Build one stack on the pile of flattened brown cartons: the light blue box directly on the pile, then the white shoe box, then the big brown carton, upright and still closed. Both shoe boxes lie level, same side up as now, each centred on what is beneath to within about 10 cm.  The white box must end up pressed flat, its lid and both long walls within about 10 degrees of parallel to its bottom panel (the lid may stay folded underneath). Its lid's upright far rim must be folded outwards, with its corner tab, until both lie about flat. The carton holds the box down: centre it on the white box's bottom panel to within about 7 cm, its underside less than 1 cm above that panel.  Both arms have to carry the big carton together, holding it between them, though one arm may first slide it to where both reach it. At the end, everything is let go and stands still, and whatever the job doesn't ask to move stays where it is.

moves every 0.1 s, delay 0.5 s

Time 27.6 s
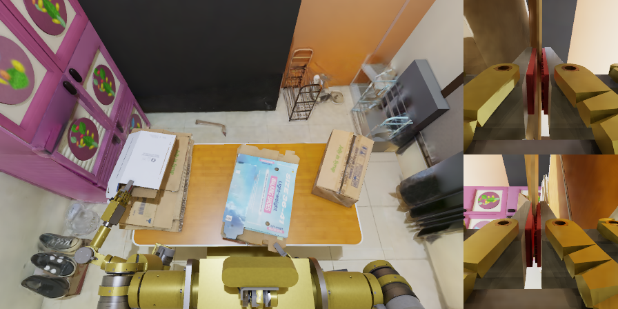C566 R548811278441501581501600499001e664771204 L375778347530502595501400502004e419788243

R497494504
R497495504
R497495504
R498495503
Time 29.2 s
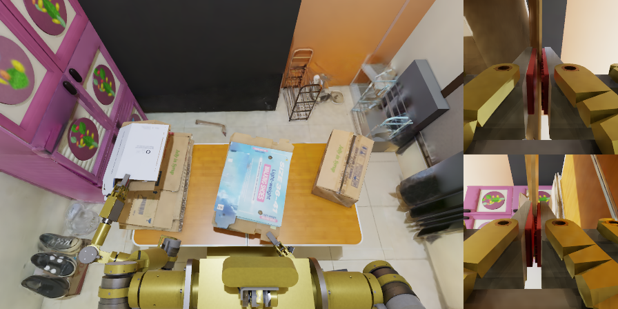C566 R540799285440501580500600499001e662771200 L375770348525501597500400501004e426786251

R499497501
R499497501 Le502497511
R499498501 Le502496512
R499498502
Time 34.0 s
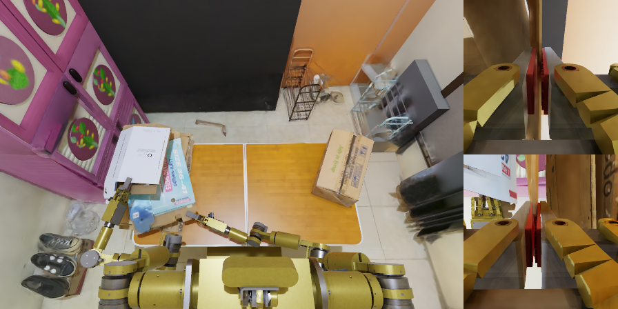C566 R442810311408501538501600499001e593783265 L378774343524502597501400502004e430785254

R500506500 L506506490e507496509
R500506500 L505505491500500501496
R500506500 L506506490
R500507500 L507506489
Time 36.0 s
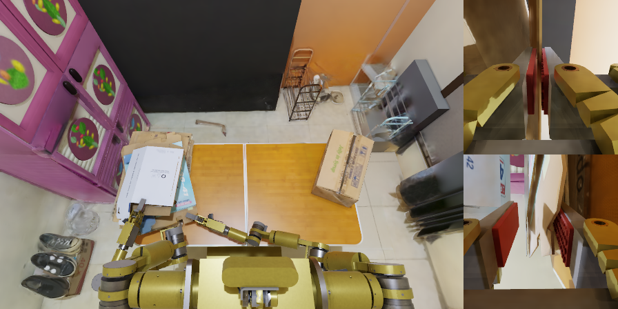C566 R441817310407511536511599496030e593783265 L392786322524504597505400502004e441780261

R501501500497499494500 L504508495e495497510
R501503500496499492500 L503511495e492497513
R501502501496499492500 L501511496
R500501501497500495500e482499474 L502508497
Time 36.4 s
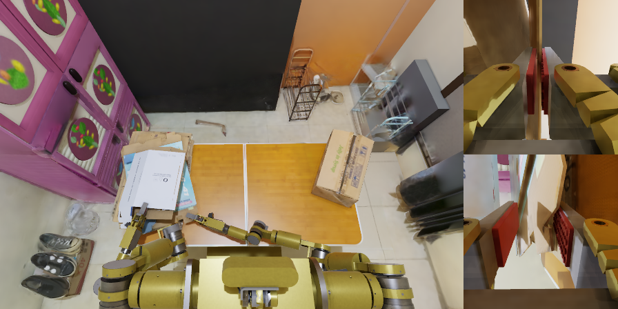C566 R442819310408521534520598493030e594784263 L395789318525505597506400503004e441779263

R505498500e494502481 L501505499
R510499496 L500506500e493498510
R513500495 L500506500e492498511
R514501494 L498504501
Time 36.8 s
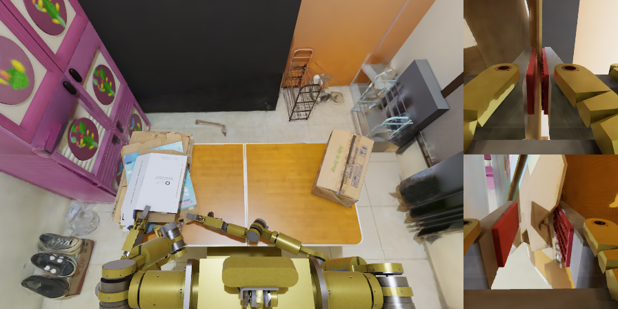C566 R442821310410533530531594490030e591786253 L397793316525505597506400503004e440778266

R514500495 L499506500
R514500495 L500506500
R513501495 L500506500e496499505
R512501495 L500505500e495499506
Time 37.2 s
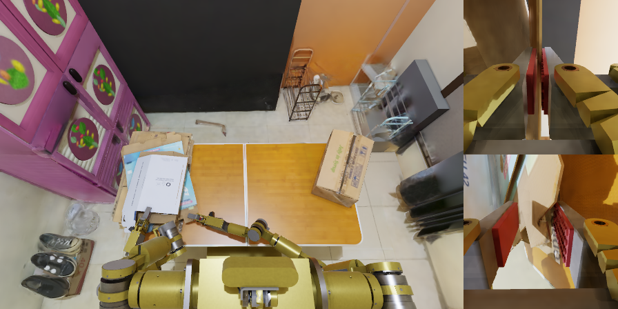C566 R445820309411536530534593488030e589787245 L397796315525505597506400503004e439778267

R512499500500500500540 L499502500500500500524
R512497505500500501540 L500501500500500500524
R512496507500501501540 L500500500500500500522
R512496507501501501525e507502496 L500500500500500500506
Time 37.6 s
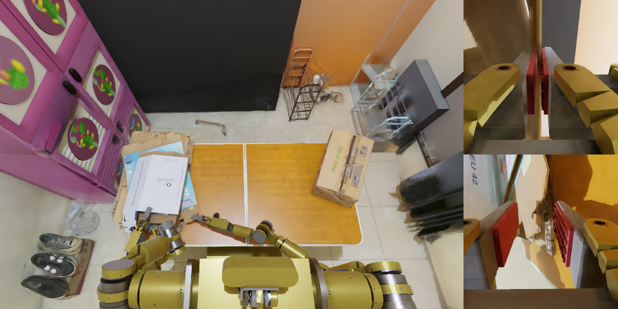C566 R451820308412536530534593488030e594789242 L397798315525504597508400502004e438778268

R512495506501500501513
R512497506500500500506 Le496498506
R512497506 Le496498506
R509497506500501501500
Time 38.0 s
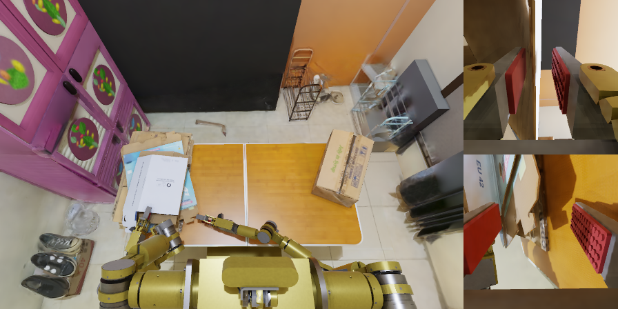C566 R456819308411535530533594489070e599790241 L397798315525504597508400502026e436778269

R509497506 L499500494
R510496507 L498500488
R511495508 L496500486
R511495508500501501500 L496500487
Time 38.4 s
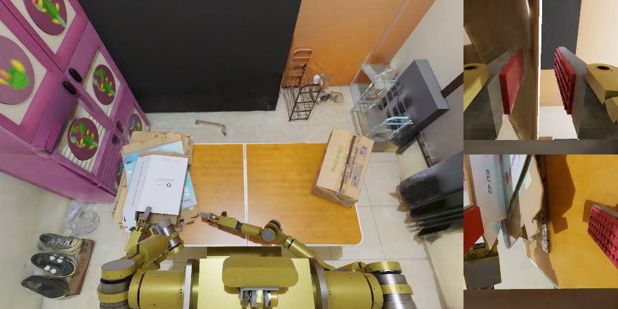C566 R461818310411534531533594489081e602791241 L397799315525504597507400502026e436778269

R511495508 L496500487
R512496508501500501500 L496500486
R512496508e515500510 L497500486e499506486
R511497507500501501500 L497500488e501506485
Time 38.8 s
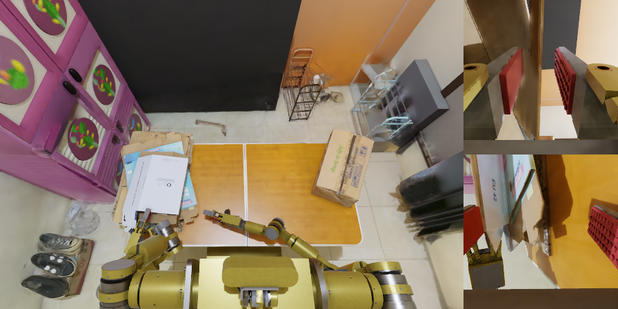C566 R464816312411533531532594489081e605791242 L396799313525504597508400502026e434779268

R510496508 L499497493499501500500
R511496508 L500492498499502499500
R511495508 L500490500500503499500
R511495508501501501500 L500490500500503500500e499503493
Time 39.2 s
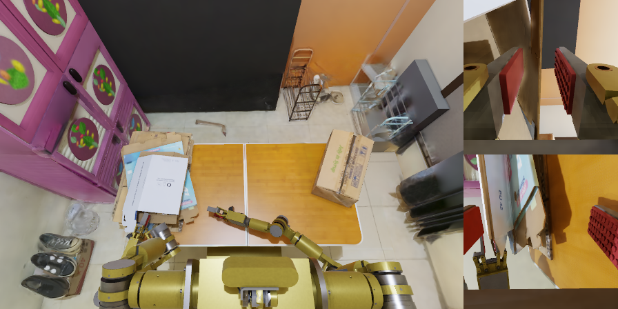C566 R469814316411532532530595489081e610791244 L394798307525504597508400502026e432781265

R511495508 L500490500499503500500e502503490
R511496507e514498510 L501492499499503500500
R511495508e514497510 L500491500500503500500
R511496508501500501500 L499491500
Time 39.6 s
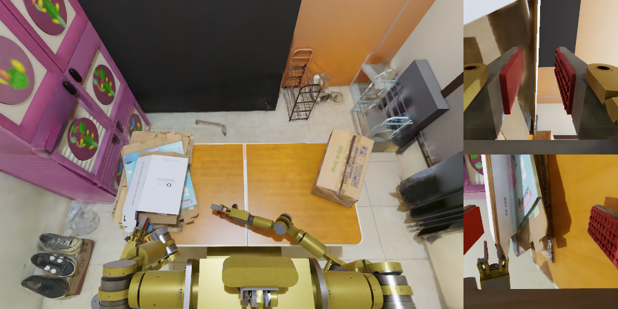C566 R473812319411531533529595489081e614791247 L394796304526505596506400503026e431783261

R511496508 L499491500499502500540e500503491
R511497507 L500491499499503499540e501504487
R511496508500501501500 L502492498499503499540
R511495508 L500491499499503500527
